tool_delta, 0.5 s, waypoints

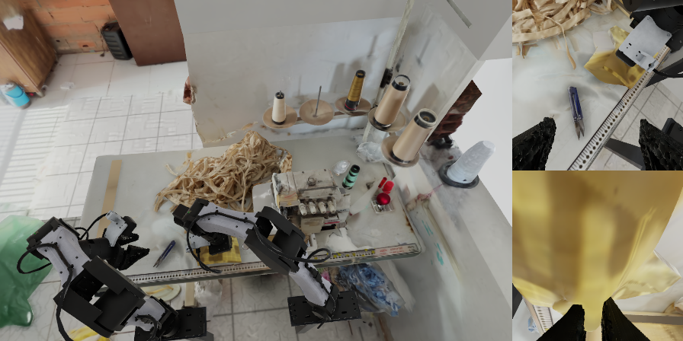R -117 941 321, 23 97 7, -19 -2 98, 12. L -355 818 276, 61 71 34, 68 -25 -69, 70. Camera 990, -2 84 54, 100 2 0

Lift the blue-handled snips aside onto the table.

R489509506504495501488 L500500500500500500501
